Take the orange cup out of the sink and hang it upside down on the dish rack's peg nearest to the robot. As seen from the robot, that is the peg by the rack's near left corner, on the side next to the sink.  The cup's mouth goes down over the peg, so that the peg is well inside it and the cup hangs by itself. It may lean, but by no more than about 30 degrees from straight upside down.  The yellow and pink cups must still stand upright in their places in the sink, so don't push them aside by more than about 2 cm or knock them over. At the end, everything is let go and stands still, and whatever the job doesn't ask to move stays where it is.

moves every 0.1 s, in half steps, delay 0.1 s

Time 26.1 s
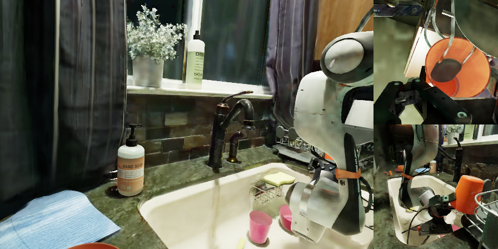C510 R646546434555436553454530584074e601477375

R498494498
R498494498
R498494498
R498494498
R498494500
R498494500500500500514
R498494498500500500514
R498496498500500498514
R498498498498500498508
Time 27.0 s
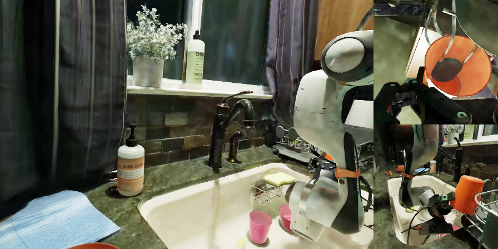C510 R646545434556436553454529584088e601476375

hold
hold
hold
hold
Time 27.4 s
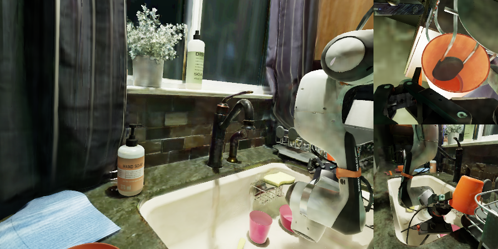C510 R645545433555436553454530583088e601476375

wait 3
R487498490
R475494478
R457482461
R447472449
R447468449
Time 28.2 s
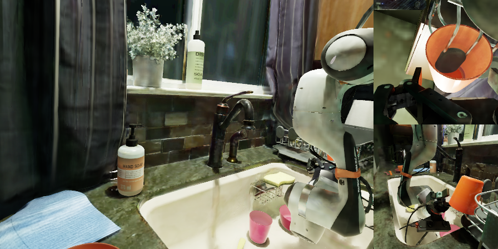C510 R641544429554435553454530584088e599475373

R449440452
R453414452
R471428467
R487450482
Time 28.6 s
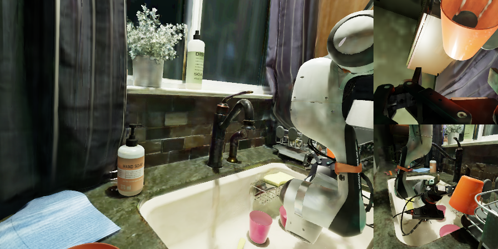C510 R633535422554434553454530584088e597468368

R499476492
R507494497
R506504499
R504508501
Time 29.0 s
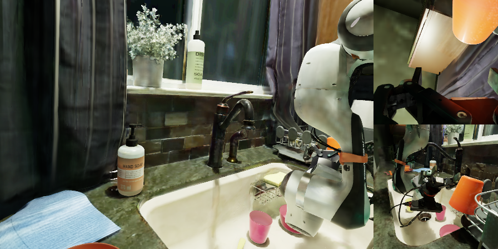C510 R632531421554435553454530584088e598463366

R504506503
R504506503
R504506503
R504506503
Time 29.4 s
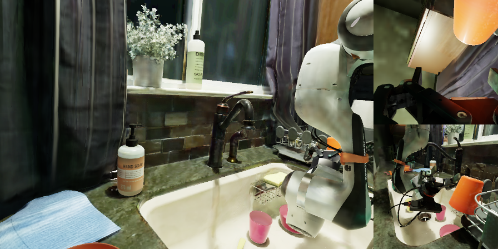C510 R632531421554435553454530584088e598463366

R501504504
R501504504
R499502504
hold
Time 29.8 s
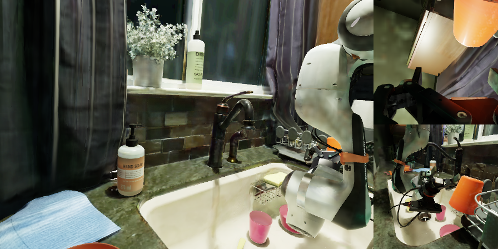C510 R633532421555436553454530584088e598463366

hold
hold
hold
hold
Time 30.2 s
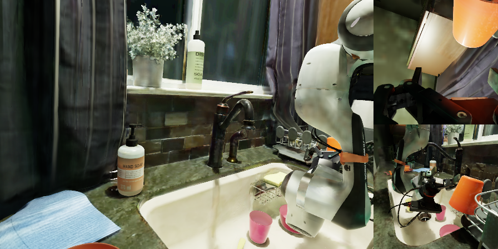C510 R633532421555436553454530584088e598463366

hold
hold
hold
hold
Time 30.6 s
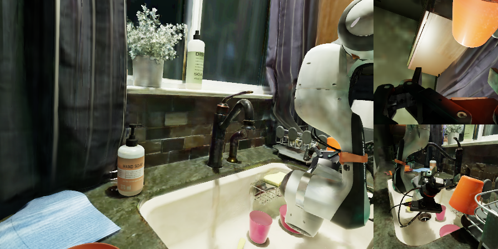C510 R633532421555436553454530584088e598463366

hold
hold
hold
hold
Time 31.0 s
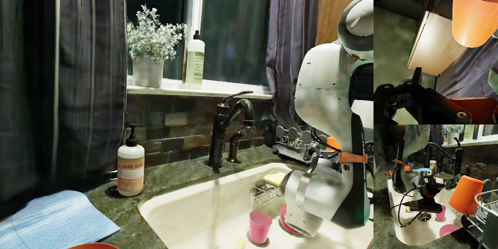C510 R633532421555436553454530584088e598463366

done
